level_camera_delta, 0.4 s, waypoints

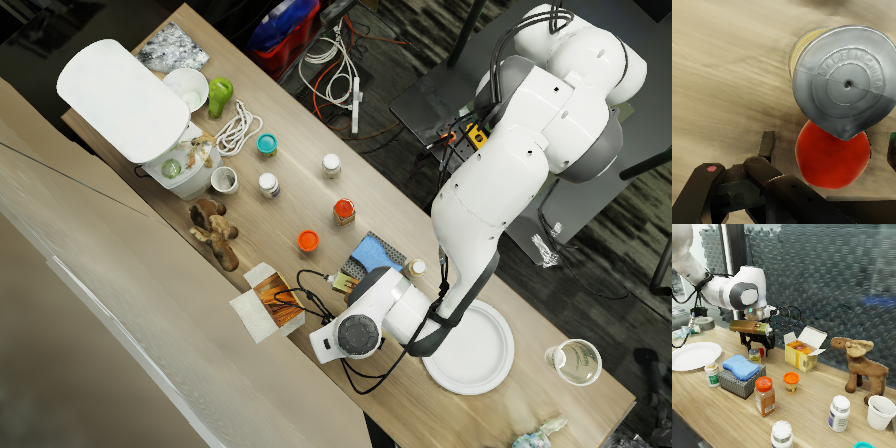R 38 1147 -33, 1 100 0, 92 -1 -39, 72. Camera 1165, 0 98 19, 100 0 0

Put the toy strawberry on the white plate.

R500499501500500500497
